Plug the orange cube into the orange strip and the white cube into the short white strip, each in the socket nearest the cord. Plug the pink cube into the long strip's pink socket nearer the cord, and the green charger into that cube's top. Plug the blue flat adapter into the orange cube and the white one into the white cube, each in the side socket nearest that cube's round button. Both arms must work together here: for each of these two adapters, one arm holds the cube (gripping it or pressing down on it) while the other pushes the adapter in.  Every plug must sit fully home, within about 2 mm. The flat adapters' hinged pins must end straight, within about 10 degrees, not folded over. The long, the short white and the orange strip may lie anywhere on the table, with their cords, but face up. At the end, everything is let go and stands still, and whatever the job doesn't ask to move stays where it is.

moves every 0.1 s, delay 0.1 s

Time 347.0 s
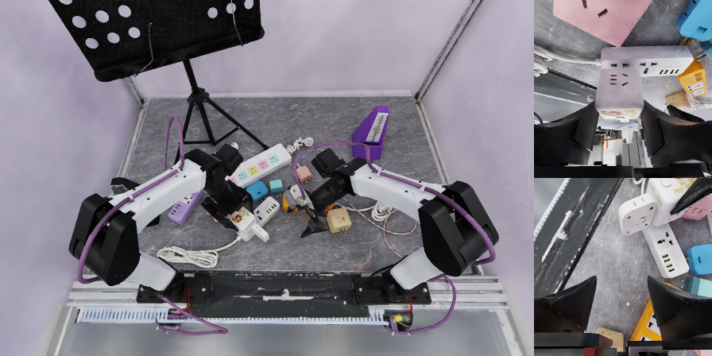C560 R511691320425555464456500590079 L475691325517598492567495574057

hold
L500502500499500501490
L499505500498500502490
L499506500
L499509500496500502490
L499510499496500503490
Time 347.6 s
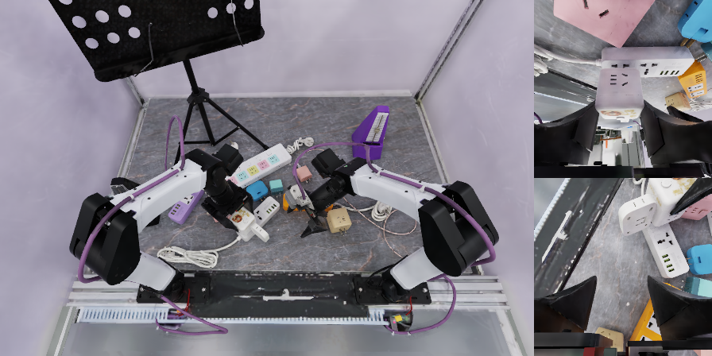C560 R511691320425555464456500590079 L475691325516598491567496575057

L499510499496500503490
L500507499497500502490
L500504499
L499503499
L499503499
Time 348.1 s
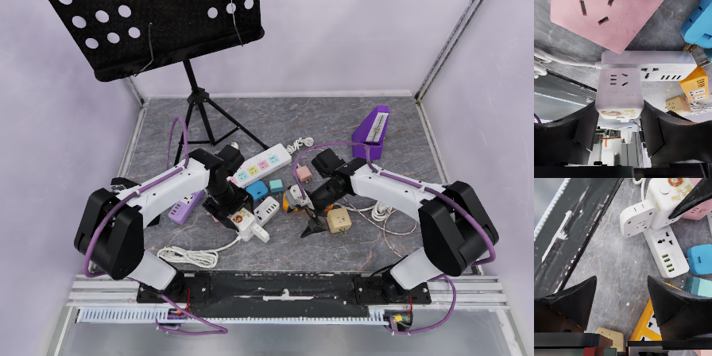C560 R511691320425555464456500590079 L475693325515598489566498575057

L499503499
L499503499
hold
hold
hold
hold
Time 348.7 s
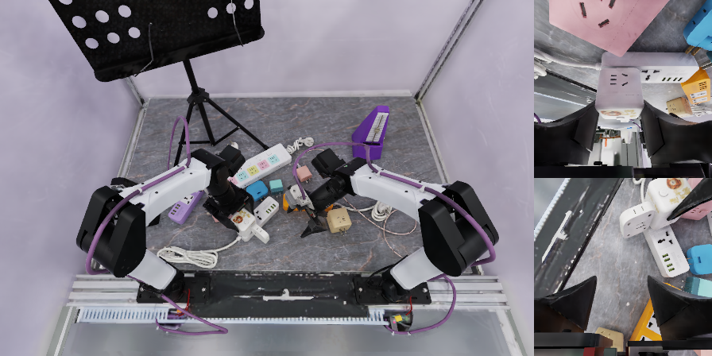C560 R511691320425555464456500590079 L475694325515598488566500575057

L501501500500503502490
L502503500501505503490
L500509497499505504490
L498513495498504504490
L496513494498504504490
L494515494498504506490
L491517493498504507490
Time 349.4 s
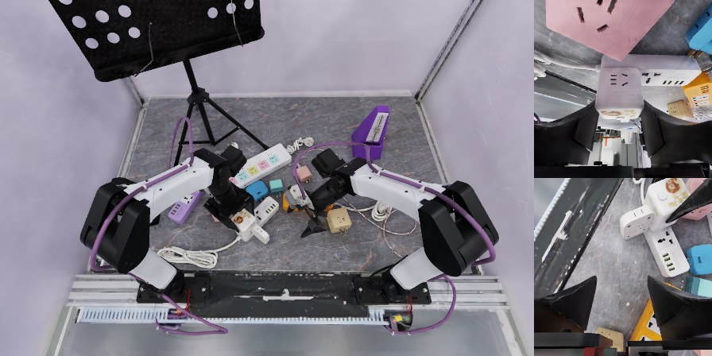C560 R511691320425555464456500590079 L475696325513598486566502575057

L489518492498504508490
L488517492499504508490
L486519492498504509490
L484521491498504510490
L482523491498504512490
L482523491498505511490
L482523491498505511490
L482523491498504511490
L483523491498504511490
L483523491498505511490
L483523490498504511490
L482523491498504511490
L482523491498504511490
L482523491498504511490
L483523490498505511490
R507496506500504497500 L493510495501504505490
R513492512501509495500 L503498500503504499490
R526484523501519491500 L502498500503504500516
R539478532502528487500 L502499500503504500516
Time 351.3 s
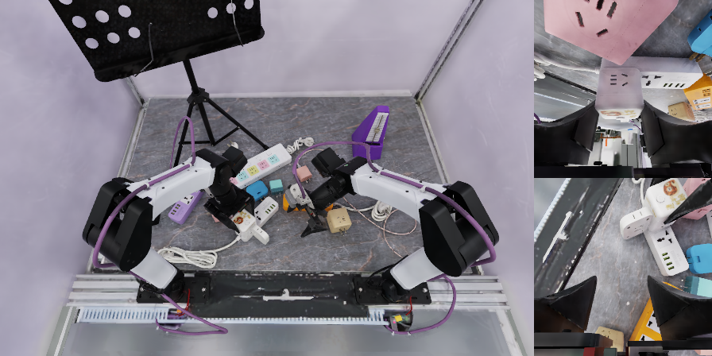C560 R512690321425556465458501591079 L475697325512598485566503575058

R548474535503535485500 L500486503503504500515
R552474534502538484500 L498474504503504500500
R554477527500540485500 L496453507504508500500
R556479525498541486500 L495438506505512500500
R557480522498542487500 L498450504507526500509
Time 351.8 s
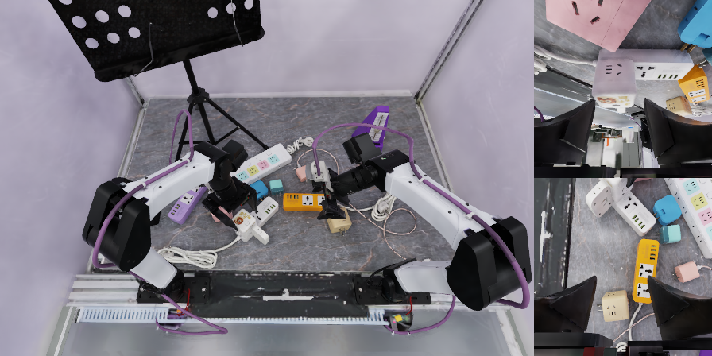C560 R528679332425566497497500600079 L476690327513598486568501573072

R557479520498542488500 L501470500508538501509
R556479517498542490500 L505492496509548503507
R556478516499543491500 L510504498509554504500
R556479514499543493500 L515507502510557504500
R556478513500544494500 L515505507511557502500
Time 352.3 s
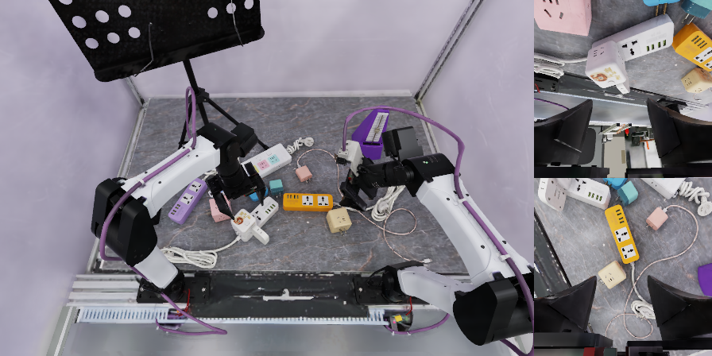C560 R547670338438573530543499590079 L480680329509599490592495539081

R557477512501544495500 L516504510512558502500
R557476511502544496500 L517504511512558502500
R557474509503544497500 L519504512512558502500
R557473508503544498500 L521505513512558502500
R557472506504544499500 L522505514512558503500
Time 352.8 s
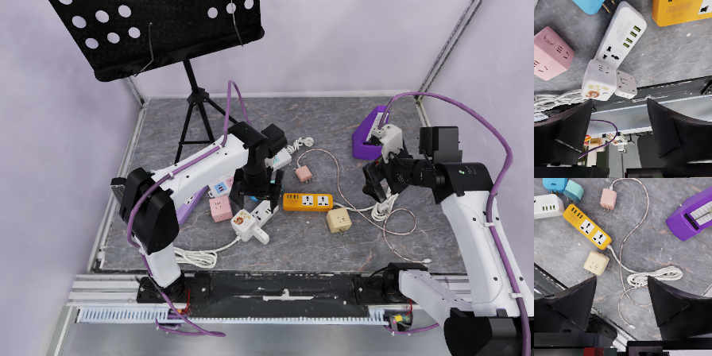C560 R565661341462574556580496560079 L488682331505600496597495475081

R557471504505544500500 L525506515512559503500
R557471501506544500500 L528506515512559503500
R557470498507544500500 L530506515511559503500
R556468495509544500500 L533506515511558503500
R555467492510544501500 L536505515511558503500
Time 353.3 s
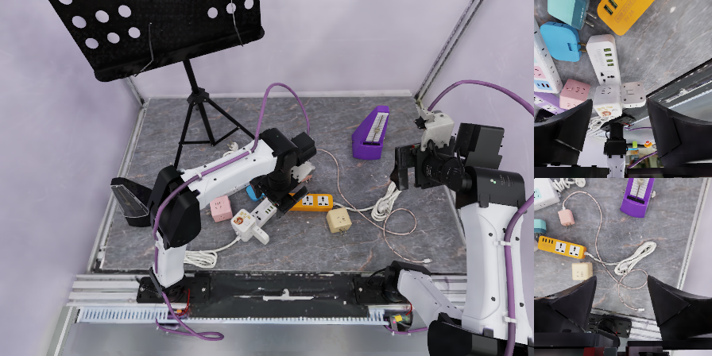C560 R583650341492570571599496516079 L498685334501600502561501421081

R552468489510542501500 L539505513512558504500
R549469487511540501500 L541505511512558504500
R540475489509532500500 L544505509512558505500
R532481491507526499500 L547505509512558505500
R522487495505518498500 L550505507512558505500
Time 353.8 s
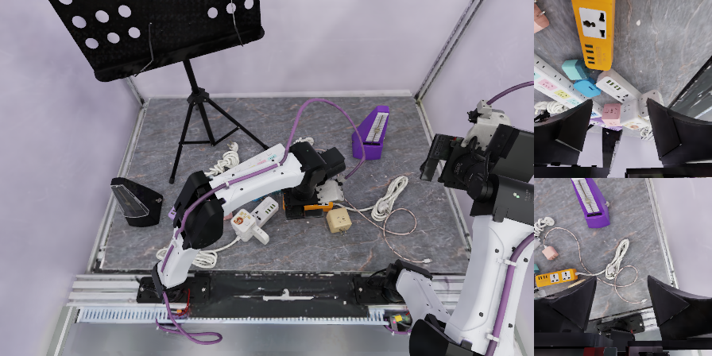C560 R597641337520563575597500475079 L511688335501600510500510400081

R517491498504513498500 L552505504512558505500
R515493499503509497500 L554504500512558506500
R513493500503508497500 L556504497512558506500
R513493500503507497500 L558504492513557506500
R512493501503507497500 L557505489513557507500
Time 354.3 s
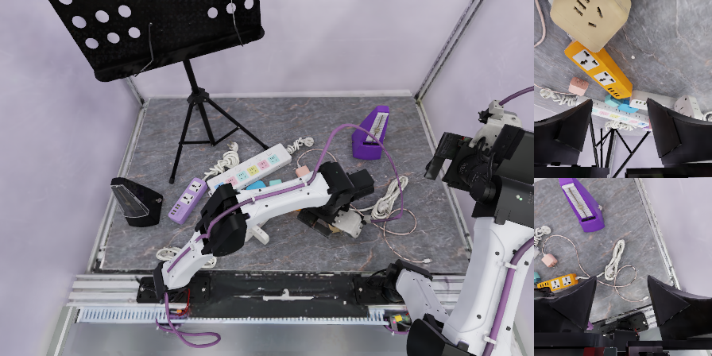C560 R599640336525563574595501467079 L528692333503599517439515422081

R511493501503506497500 L555504486513554507500
R509493502503504497500 L553503485512551506500
R506493503503502497500 L543501488511541504500
R503494503503501498500 L534499491509532503500
R501496503 L524497496507521501500
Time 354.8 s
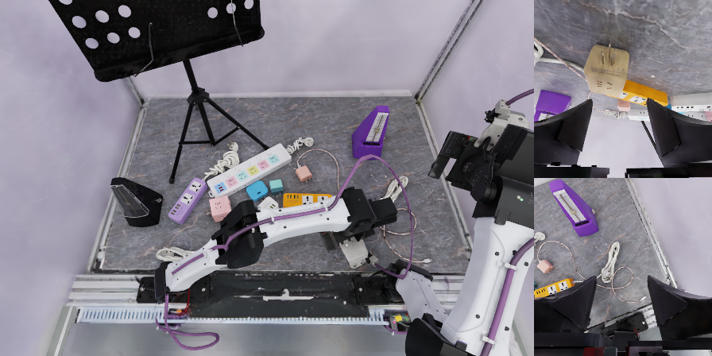C560 R602639335530561573592499462079 L543695326506597523406513469081

R499499502 L518495499506513499500
L512496500505508499500
R498501500 L510496500504506499500
R498502500 L510497500503505498500
R498502500 L510497500503504498500
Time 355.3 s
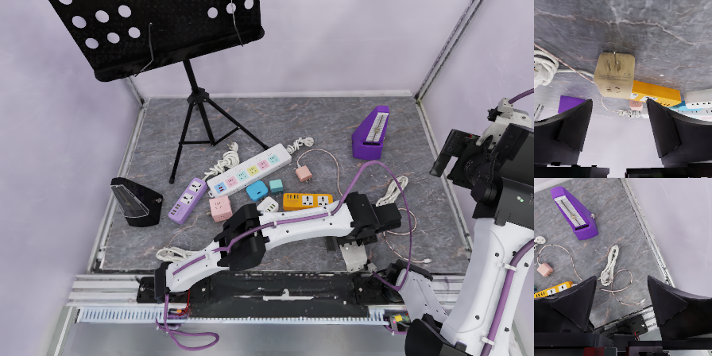C560 R603638336532560574592499461079 L546695326507597524403512481081

R498502500 L508497500503503498500
R499502500 L506498500502502498500
R499502499 L504499499
R499502499 L502500498
R499502500
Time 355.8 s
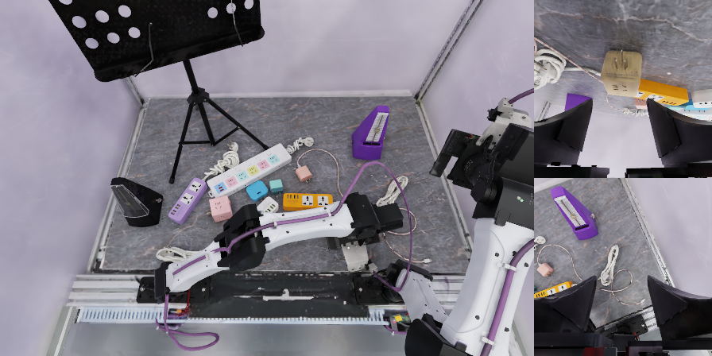C560 R603638336532560574592499461079 L548695326510596527402515484081

R499502500
R499502500 L498501500
R499502500 L498501500
R500502499 L498501500
L498501500
L498501500
R499502500 L498501500
R499502500 L498501500
R499502500
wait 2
